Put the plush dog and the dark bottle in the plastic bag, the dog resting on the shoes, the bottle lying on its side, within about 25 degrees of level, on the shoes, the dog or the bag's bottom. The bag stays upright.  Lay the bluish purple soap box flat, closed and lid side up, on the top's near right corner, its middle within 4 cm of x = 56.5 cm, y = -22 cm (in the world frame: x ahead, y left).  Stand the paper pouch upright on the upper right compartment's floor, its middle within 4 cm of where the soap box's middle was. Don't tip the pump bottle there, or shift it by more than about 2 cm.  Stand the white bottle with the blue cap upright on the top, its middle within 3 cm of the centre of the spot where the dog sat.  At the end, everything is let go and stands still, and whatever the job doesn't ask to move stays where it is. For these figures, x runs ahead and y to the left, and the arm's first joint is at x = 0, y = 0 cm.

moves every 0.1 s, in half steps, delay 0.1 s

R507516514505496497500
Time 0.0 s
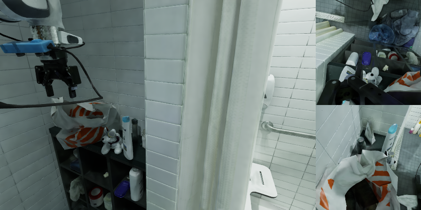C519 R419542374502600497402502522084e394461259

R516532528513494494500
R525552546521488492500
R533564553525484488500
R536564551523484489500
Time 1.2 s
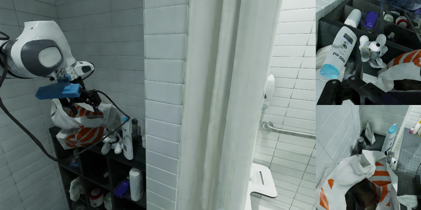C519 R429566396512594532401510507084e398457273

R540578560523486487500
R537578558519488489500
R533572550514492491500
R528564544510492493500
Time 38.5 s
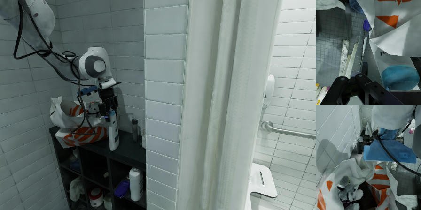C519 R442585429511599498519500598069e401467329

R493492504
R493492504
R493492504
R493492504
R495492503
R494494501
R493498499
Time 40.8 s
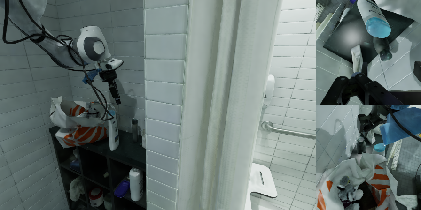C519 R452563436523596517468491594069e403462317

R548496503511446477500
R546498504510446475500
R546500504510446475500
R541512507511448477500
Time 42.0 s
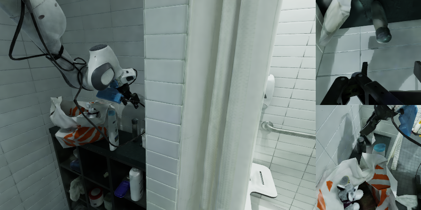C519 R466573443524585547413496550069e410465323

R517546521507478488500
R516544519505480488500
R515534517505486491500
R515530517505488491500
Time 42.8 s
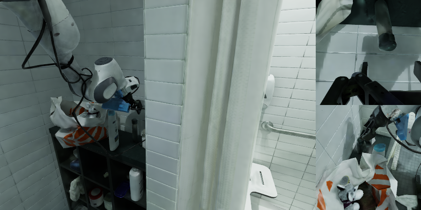C519 R467582445521582553407500536069e418469328

R513526518505492493500
R511520517505494493500
R510516515505494496500
R509512514505496496500
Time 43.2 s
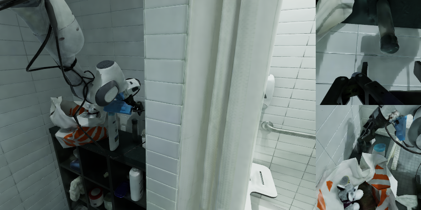C519 R468584446520582554406501533069e421470329

R510508511505496496500
R510508511505498496500
R507510510505498496500
R506510508
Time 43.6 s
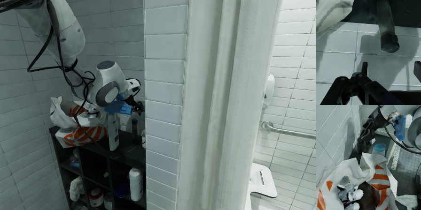C519 R469584447520581555405501533069e421471329

R505508506
R504504505
hold
hold
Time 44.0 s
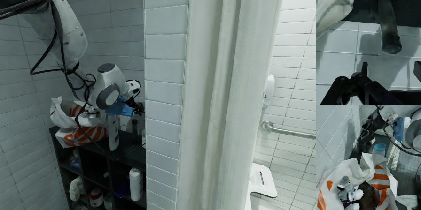C519 R469586448521580556405502532069e422472331

hold
R496498497
R498498496
R498498496
R498500496
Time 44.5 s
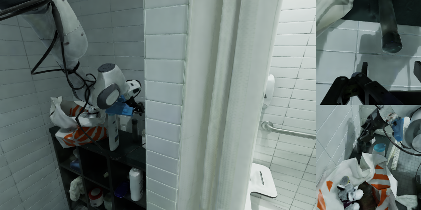C519 R470586448521580556405502532069e423472331

R498500496
R498500496
R500500496
R500500496
R500500496
R498500496
R498500496
R498500496
R498500496
R496516497498498501483
R496532500497496499483
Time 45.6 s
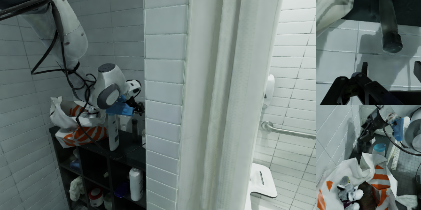C519 R470586448521580556405502532067e423472331

R495546503497496499486
R496552506497496499495
R499552512
R500542513
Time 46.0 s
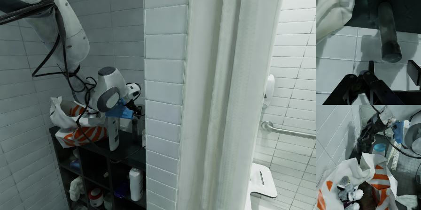C519 R469591447520581555405503530051e424474332

R502534517502496499500
R502526519
R503524521
R508522521501496497500
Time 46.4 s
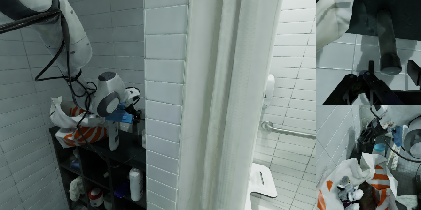C519 R468596446519582554404503529051e425476334

R509524522
R509522522
R509516522
R508512521
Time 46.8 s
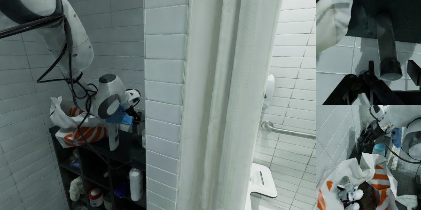C519 R467598447518582554404503529051e426477335

R508508521
R507506519
R507506519
R507506519
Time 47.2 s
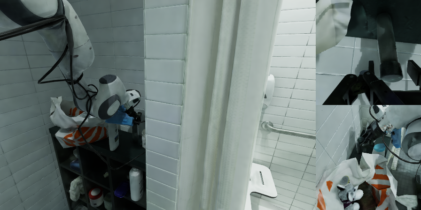C519 R468599447519582554404503529051e426478336

R506506517
R503506512
R502504508
hold
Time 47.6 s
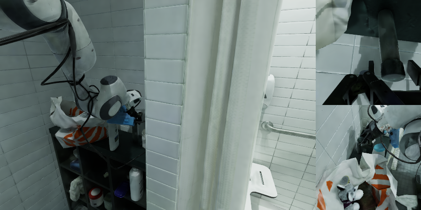C519 R468599449519581555404503528051e427479337

hold
R501496497
R502496495
R502498495
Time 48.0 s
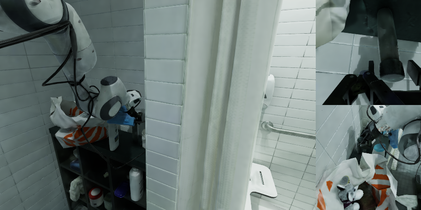C519 R468600450519581555404504527051e427479338

R502498495
R500498496
R500496496
R498496496
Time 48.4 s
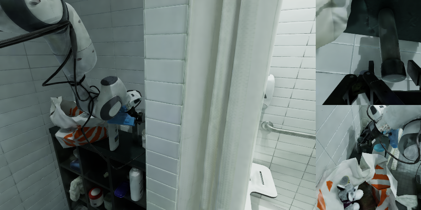C519 R469600450519581555404504528051e427479338

R498496496
R498496496
R498496496
R498496496
R498498496
R498500496
R499500494
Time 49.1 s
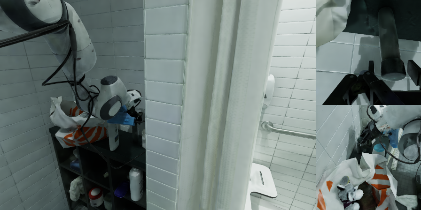C519 R469599450519581555404504528051e427479338

R499502494
R499502494
R498502496
hold
hold
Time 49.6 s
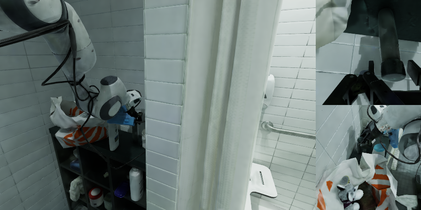C519 R469599449519581555404504528051e427479337

hold
hold
R500500500500498500460
R500500500500498500460
R500500500500500500460
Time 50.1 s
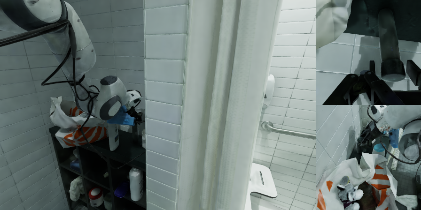C519 R468599449519581555404504528044e427479337

R500500500500500500461
R500500500500500500464
R500500500500500500464
R500500500500500500464
